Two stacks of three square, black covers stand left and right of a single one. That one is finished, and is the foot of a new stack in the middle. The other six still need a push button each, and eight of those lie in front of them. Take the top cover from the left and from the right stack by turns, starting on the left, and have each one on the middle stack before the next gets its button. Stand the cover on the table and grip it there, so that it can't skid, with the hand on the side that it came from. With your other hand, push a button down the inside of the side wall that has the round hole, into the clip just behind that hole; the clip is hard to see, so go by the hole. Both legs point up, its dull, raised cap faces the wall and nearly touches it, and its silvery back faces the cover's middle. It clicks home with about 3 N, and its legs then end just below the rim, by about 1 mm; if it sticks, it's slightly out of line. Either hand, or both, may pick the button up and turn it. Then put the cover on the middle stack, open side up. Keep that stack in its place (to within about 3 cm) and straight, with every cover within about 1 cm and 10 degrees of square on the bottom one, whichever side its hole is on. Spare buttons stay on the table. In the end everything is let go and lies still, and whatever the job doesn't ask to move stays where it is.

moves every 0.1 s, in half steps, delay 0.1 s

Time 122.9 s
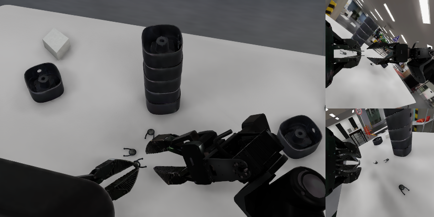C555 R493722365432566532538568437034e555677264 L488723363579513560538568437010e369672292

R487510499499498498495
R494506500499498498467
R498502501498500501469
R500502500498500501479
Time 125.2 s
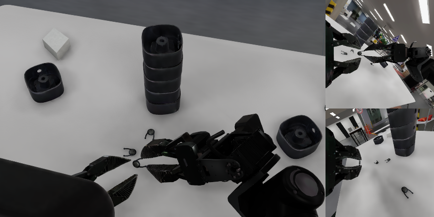C555 R492723364433567531539568438020e554677265 L485723361578513561538567436032e367670291

R506500498 L438502515479476498510
R510500497 L437508541465462495509
R519502495507492494490 L442504558459452489516
R525502493511484488490 L439506571456444485512
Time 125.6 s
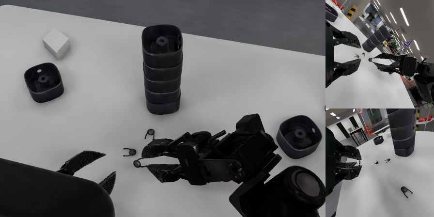C555 R493723364432567531541569440020e556676266 L471726368562527574557550434042e364668287

R527500494521470479490 L442504575460438482518
R526498495528458473490 L440502575464436481513
R526496497529452471490 L440504575469434480517
R524494497531450470490 L437502580474432480512e588558479
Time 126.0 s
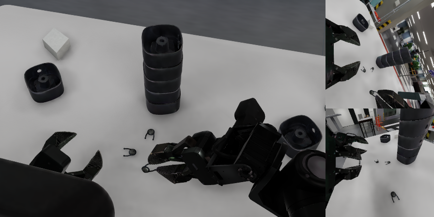C555 R497723362436573525566568468020e561671272 L459728383528544585588524458061e373675284

R524494497532448472490 L437508578478430479517e605560483
R524494497530448473490 L432510577482426480513
R524492497528448473490 L434512577488426480518
R522490496526446476490 L435508581492424479513
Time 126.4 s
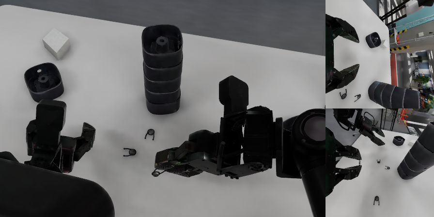C555 R501723360443580518582556511020e565662281 L446730398490554584599508506079e393684285

R522490498527444478490e536440533 L443510578495436483514
R522488496527444478490e549426528 L453506582501448487509e572488577
R525494493526442474490 L465504566500468494506e529482573
R522496490525440476490 L484500552499488498500
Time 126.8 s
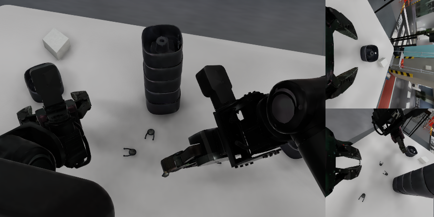C555 R505721360449585512576538553020e571651287 L436732413466557574591499542093e409685293

R520496490521440479490 L493500525
R524498489519440480490 L498500507
R524498489520438482490 Le478492519
R526498489520438482490 Le473490522
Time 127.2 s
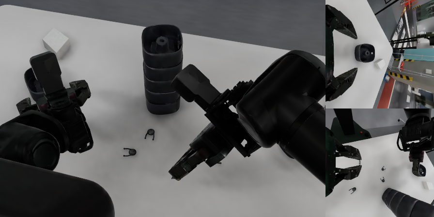C555 R508720358457590505547518586020e576639291 L436732416465558573590498544094e410684299

R526500489516438483490 L495496505
R524498489515438485490
R526498490513442488490
R524500491511444488490
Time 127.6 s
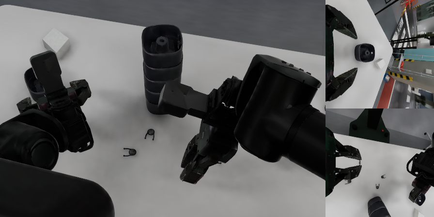C555 R512720356465594498505504600020e579631292 L436731416465557574590499544094e407683301

R519500495508460492490 Le478490519
R515500496505476495490 Le478490519
R510500499503488497490
R507500502 L501502498
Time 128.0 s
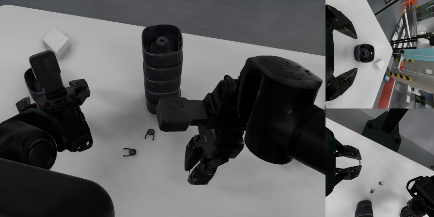C555 R514720355470595495483500599020e580628292 L436731417465557574590499544094e405682302

R504500501
R504500501
R504500501
R504500501
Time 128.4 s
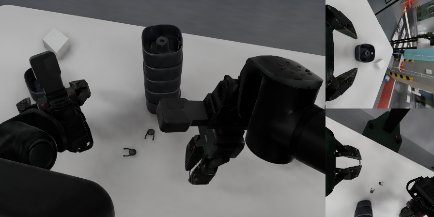C555 R515720355470595495483500599020e580628292 L436731416465558574590499544094e405682302

hold
hold
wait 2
L496508507
L492516515
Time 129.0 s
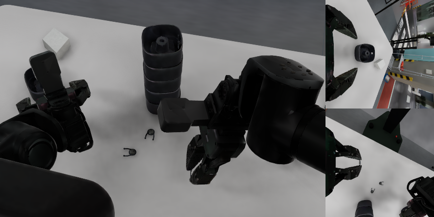C555 R515720355470595495483500599020e580628292 L435732417465558574590499544094e405681303

L487526527
L481532536
L478532541
L478528541e508480537
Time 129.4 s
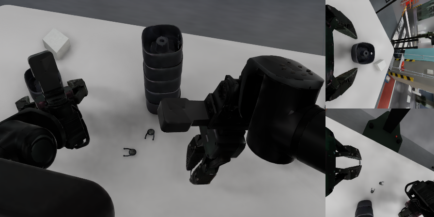C555 R515720355470595495483500599020e580628292 L432739423465558574590499543094e406680307

L486520531e503482532
L488512522
L497506511501500502460
L501502504500500500460
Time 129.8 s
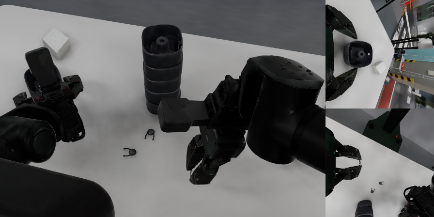C555 R515720355470595495483500599020e580628292 L429742428464557573590500544091e408677311

L506500500500502500460
L504502499500500500460
L502500499500500500460
L502500499500500500460
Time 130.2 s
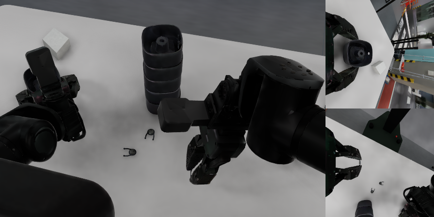C555 R515720355470595495483500599020e580628292 L429742428464557574590500544081e408677311

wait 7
L499490498
L499480496
L492470473
L486466450
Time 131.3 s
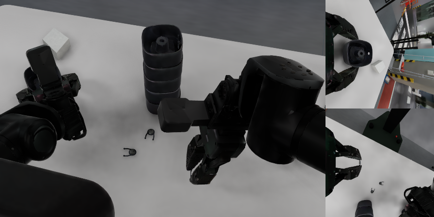C555 R515720355470595495483500599020e580628292 L429738426464557574590500544081e404678309

L499480423496512499490
L513490405489524499490
L546498404482544501490
L577502414475562501490
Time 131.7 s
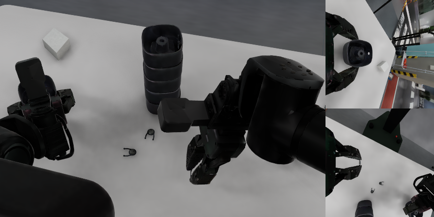C555 R515720355470595495483500599020e580628292 L433735409477564574596502528081e390678302

L595498423477572500490
L596496427481576499490
L598498427487578497490
L594496430491578496490
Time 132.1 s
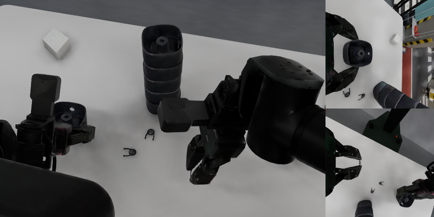C555 R515720355470595495483500599020e580628292 L454736392518574564596500472081e377672303

L596498427496580495490
L595496432504578491490
L593500426507576488490
L595502423510576485490
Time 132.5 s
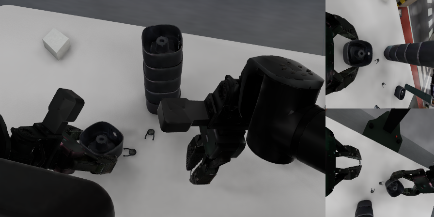C555 R515720355470595495483500599020e580628292 L476736377556571543564495424081e372665308

R492502502 L591506424514572484490
R484504502 L586510428515566481490
R464508506 L567520437510546485490
R450510508 L548528451506530490490
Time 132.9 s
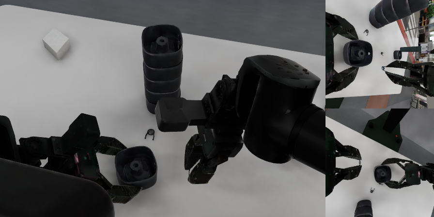C555 R513720356471595495483500599020e578629294 L494737362579559518523498403081e374665311

R443510510 L528526467503514497490
R445512511 L512520484e511516488
R458510508 L504508493e505510488
R470506504 L499504496
